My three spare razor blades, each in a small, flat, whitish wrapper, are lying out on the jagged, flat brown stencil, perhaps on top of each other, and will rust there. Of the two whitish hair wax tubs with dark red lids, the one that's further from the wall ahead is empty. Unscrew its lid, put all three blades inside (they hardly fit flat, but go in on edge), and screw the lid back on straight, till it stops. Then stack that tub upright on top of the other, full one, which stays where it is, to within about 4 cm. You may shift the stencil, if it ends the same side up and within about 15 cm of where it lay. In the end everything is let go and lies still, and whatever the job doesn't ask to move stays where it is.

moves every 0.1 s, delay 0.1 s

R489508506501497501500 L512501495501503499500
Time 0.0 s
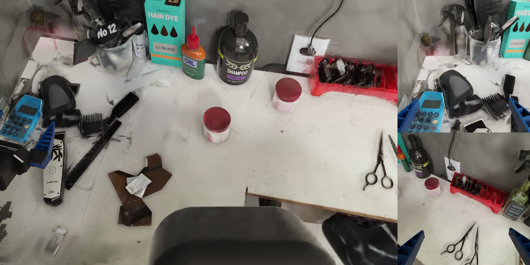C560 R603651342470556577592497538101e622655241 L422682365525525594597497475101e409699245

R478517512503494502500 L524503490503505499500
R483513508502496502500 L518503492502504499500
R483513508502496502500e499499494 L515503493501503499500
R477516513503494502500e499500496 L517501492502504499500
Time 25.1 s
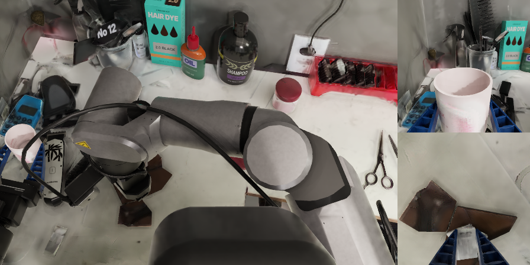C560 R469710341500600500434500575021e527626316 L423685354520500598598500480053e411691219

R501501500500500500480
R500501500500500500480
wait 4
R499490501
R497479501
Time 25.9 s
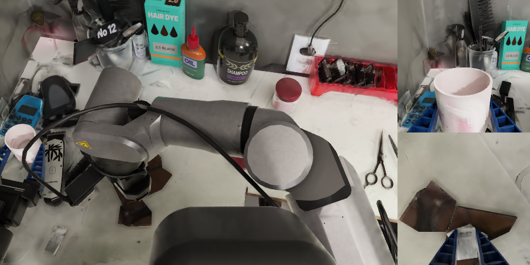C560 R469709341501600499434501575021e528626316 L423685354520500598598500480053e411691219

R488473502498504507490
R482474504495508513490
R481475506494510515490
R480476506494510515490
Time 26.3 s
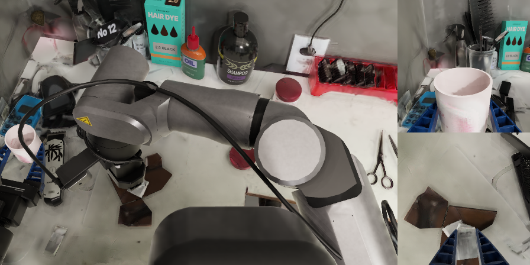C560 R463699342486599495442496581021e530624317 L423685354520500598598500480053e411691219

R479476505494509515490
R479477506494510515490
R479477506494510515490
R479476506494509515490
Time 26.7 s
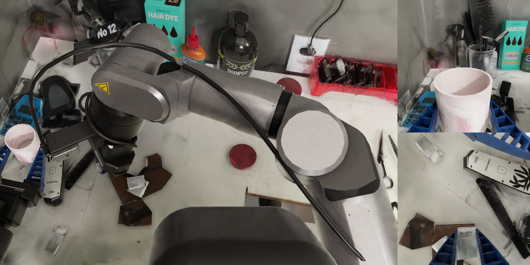C560 R455691344467594490454492588021e535624319 L423685354520500598598500480053e411691219

R479476505494509515490
R479476506494510515490
R480477505494509515490
R480477504494509515490
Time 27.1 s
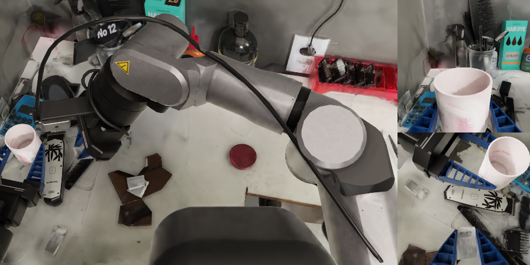C560 R447682347445583489469491595021e540625320 L423685354520500598598500480053e411691219

R480477504494509514490
R480477504494508514490
R480479503494509515490e511514505
R481482503493509515490e513515505
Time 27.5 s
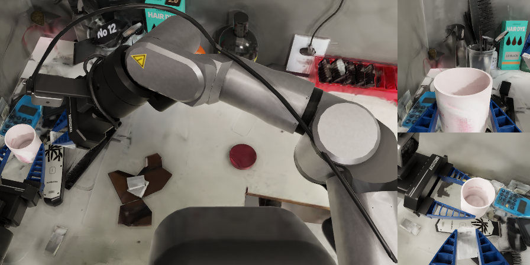C560 R437672350426567493486495599021e544628322 L423685354520500598598500480053e411691219

R481484501494507514490
R481485502495506512490
R474488499498503510490
R466491498499500510490
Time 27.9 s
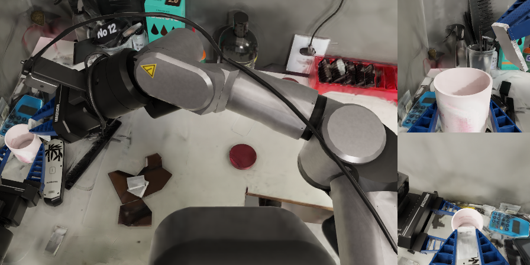C560 R429666351415553496495499600021e546632323 L423685354520500598598500480053e411691219

R469493498499499508490
R479501499498500506490
R483507498499500506490
R493513499499500503490
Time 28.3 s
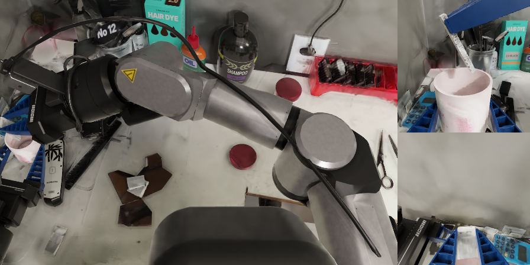C560 R418666351410543495495499600021e539638322 L423685354520500598598500480053e411691219

R502513499
R505511501
R504507500
R503505500
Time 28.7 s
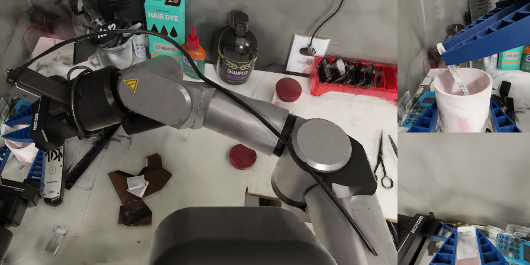C560 R419671351410543495495500600021e539642322 L423685354520500598598500480053e411691219

R502504500
R503505500
R502504500
R502504500
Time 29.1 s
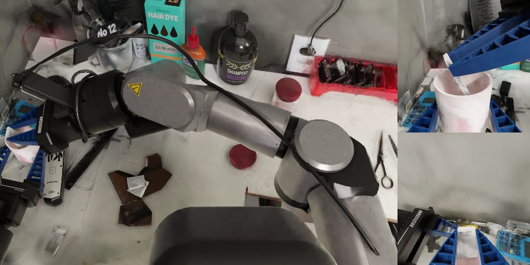C560 R420673351410543495495500600021e540643322 L423685354520500598598500480053e411691219

R502503500
R502503500
R502502500
R501500500
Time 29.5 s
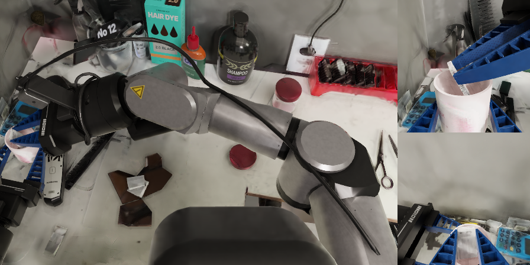C560 R420675351410543495495501600021e541644322 L423685354520500598598500480053e411691219

hold
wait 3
R500499500501500501514
R500499500500500501510
R500500500500500500507
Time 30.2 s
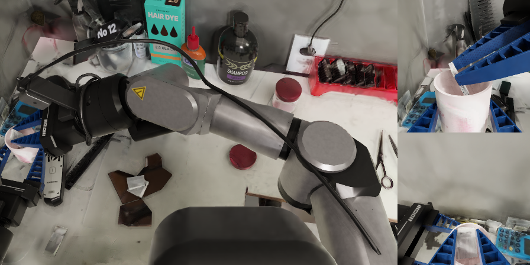C560 R421675351409542495495500600030e542644322 L423685354520500598598500480053e411691219

hold
hold
hold
R511496501500501494500
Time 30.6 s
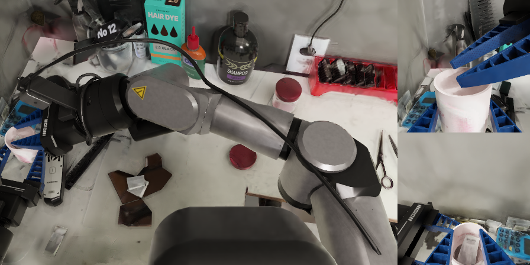C560 R421675351409542495495500600030e543642322 L423685354520500598598500480053e411691219

R522492501500503489500
R529491502503503485500
R533496500503502482500
R531500500503500482500
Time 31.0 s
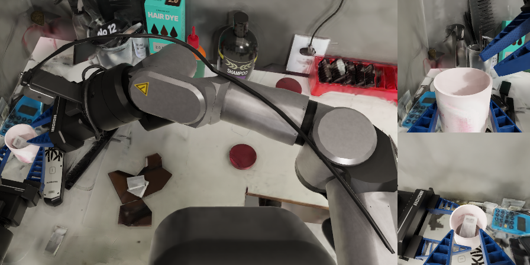C560 R430673351418557498499502600030e546633323 L423685354520500598598500480053e411691219

R528504499503498483500
R526511498503497483500
R525514498503496483500
R523519497503495482505
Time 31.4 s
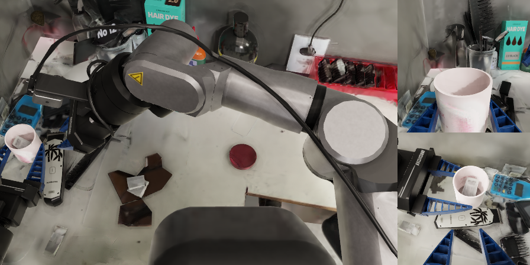C560 R442677350436577498496499600030e545624321 L423685354520500598598500480053e411691219

R522523496503495483505e484501497
R522524495503496483505e485505498
R521525493501496483500
R521525494501496483500
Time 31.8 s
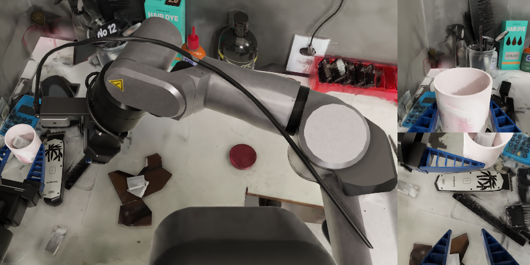C560 R452687348458591498488497599036e539623319 L423685354520500598598500480053e411691219

R521524496502496483500
R512514498502497490500
R510512498502497492500
R514514498502497490500
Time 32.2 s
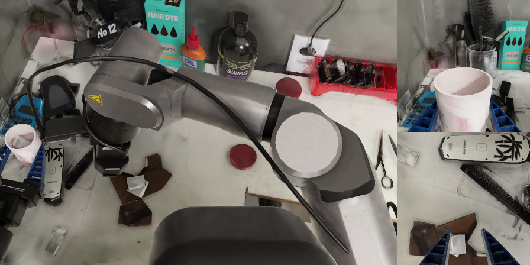C560 R459695346477597498483498599037e532624318 L423685354520500598598500480053e411691219

R513514496501497489500
R509509498501498493500
R506507499501499495506
R507507499501499495506
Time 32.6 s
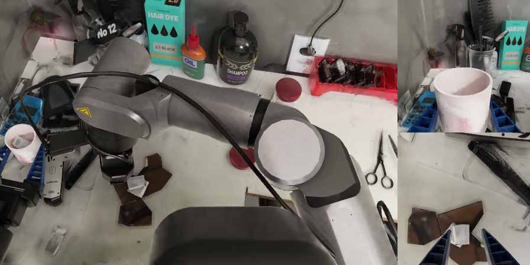C560 R464700345489599498480499598038e528625316 L423685354520500598598500480053e411691219

R506507499501499495500
R506505499501499496500
R504504499501499497500
R504504499500499497500
